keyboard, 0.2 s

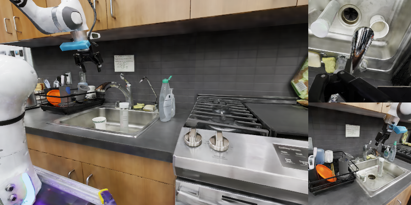R -345 9 874, 9 95 30, -98 3 19, 89. Camera 275, 0 21 98, 100 1 0

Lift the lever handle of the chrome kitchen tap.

> d24 r6 w12 i5 e1 l1
